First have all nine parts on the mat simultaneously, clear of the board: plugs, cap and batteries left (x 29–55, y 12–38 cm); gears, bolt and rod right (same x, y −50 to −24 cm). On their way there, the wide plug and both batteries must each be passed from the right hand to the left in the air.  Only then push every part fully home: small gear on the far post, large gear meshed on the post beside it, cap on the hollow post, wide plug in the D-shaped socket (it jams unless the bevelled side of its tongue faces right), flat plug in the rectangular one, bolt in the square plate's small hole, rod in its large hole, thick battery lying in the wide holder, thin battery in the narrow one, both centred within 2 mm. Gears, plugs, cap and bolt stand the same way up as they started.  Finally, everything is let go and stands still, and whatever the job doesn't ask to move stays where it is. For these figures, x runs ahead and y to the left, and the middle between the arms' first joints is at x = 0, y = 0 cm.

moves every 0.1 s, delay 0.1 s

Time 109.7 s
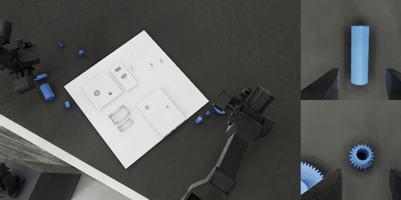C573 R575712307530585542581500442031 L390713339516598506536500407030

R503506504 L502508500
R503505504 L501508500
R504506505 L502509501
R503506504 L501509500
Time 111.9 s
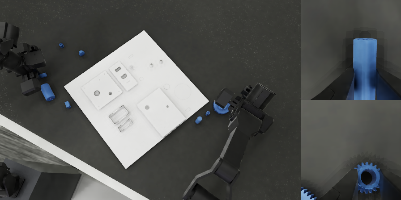C573 R578717311530585542581500442012 L392719340516598506535500406012

R500493500 L500491500
R500497500 L500496500
hold
hold
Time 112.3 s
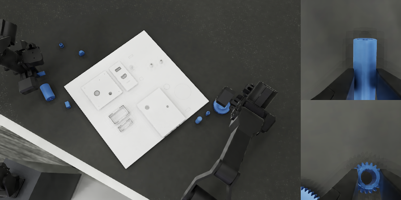C573 R578714311530585542581500442011 L392716340516598506535500406012

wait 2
L502500500
L510500500499499501500
L520499498499498501500
L530499497499497501500
L538499495499496500500
L546498493499496501500
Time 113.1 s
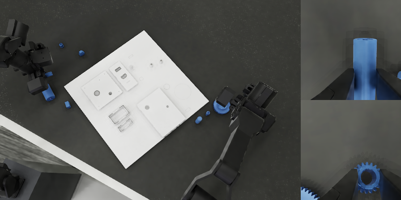C573 R578714311530585542581500442012 L401716339515599505538499408012

L552498489499495501500
L557497485499494501500
L559498480499494501500
L561498475500494500500
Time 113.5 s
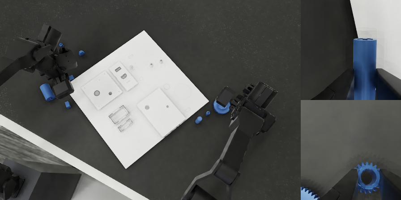C573 R578714311530585542581500442012 L425715333513599505545499411012

L560498470500493500500
L559497466500493500500
L557496462500493500500
L553497459500494499500
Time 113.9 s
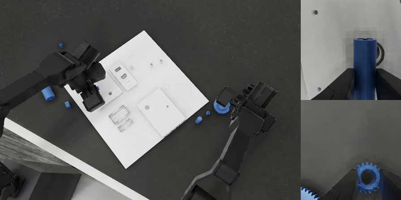C573 R578714311530585542581500442012 L447714321512599506552499415012

L547497458500494499500
L542497459501494498500
L536497461501495498500
L529498464500496499500
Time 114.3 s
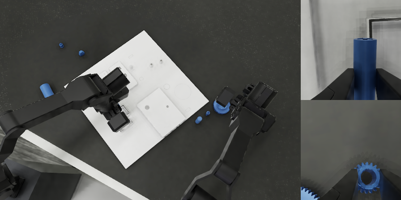C573 R578714311530585542581500442011 L465713305513599508559499419012

L522498471500497499500
L516498478500498499500
L509500487
L504500496
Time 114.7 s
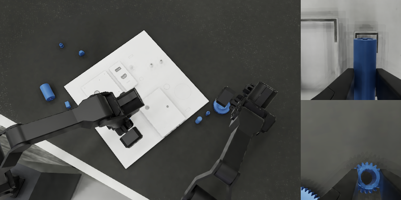C573 R578714311530585542581500442011 L474712293514599509562498421012

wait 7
L499501500
L499503500
L499506500
L500506500
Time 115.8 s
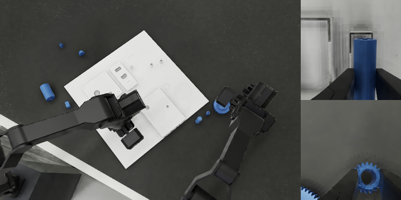C573 R578714311530585542581500442011 L474713293513599509562499422012

L500506500
L500505500
L500505500
L500505500
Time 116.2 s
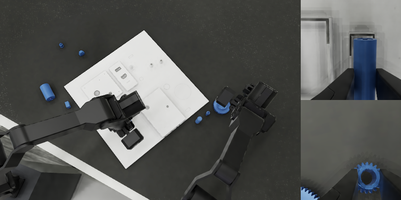C573 R578714311530585542581500442011 L474715293513599509562499422012

L500505500
L500505500
L500503500
L500504500
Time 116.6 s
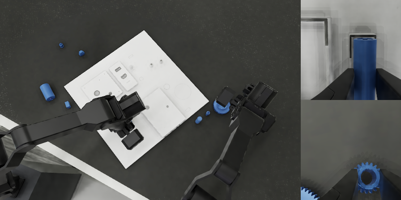C573 R578714311530585542581500442011 L474717293513599509562499422012

L500504500
L500505500
L500505500
L500505500
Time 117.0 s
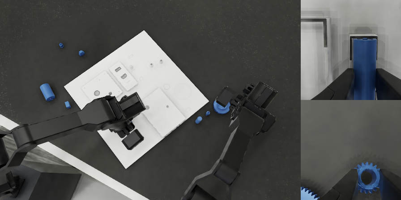C573 R578714311530585542581500442011 L474718293513599509562499422012

L500504499
L499503499
hold
L499502500
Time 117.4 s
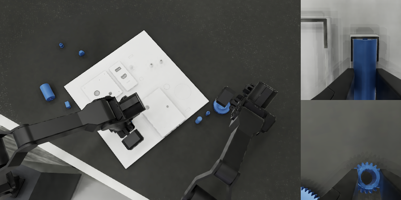C573 R578714311530585542581500442011 L474718293514599509562499422012

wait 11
L500500500500499500516
L500499500500499500516
L500498500500500500510
L500496501
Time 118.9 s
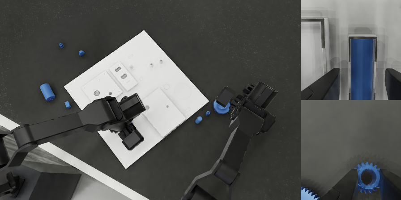C573 R578714311530585542581500442011 L474719293513599509562499422026

L500495501
L500493501
L500492500500500500513
L500490500500500500512
